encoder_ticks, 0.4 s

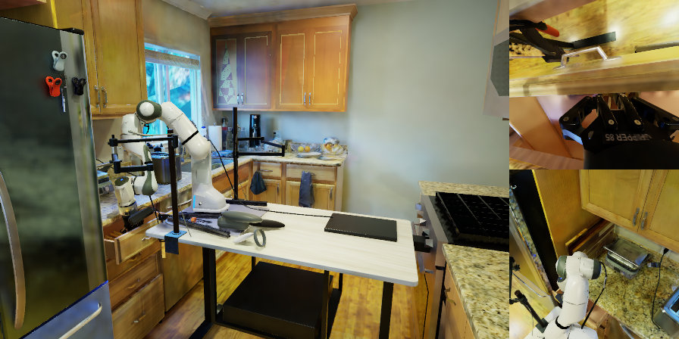R joints 25 38 15 -140 -69 158 116, 255 263 -135, 4 -21 -98, 18 96 -20, 25. Camera -934 1558 578, 36 -91 -20, -93 -37 0
2337,2482,2214,459,1263,3842,3364,25

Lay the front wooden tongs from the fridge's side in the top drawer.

2340,2474,2205,454,1248,3825,3360,46
